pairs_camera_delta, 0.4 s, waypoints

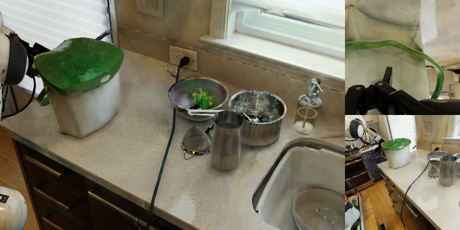R -394 -144 1386, 81 52 28, 11 -60 79, 83. Camera 836, 0 -80 -60

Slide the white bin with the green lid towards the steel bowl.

position x=+10 y=+0 z=-5 rotation rx=-0.3 ry=+1.7 rz=-1.2
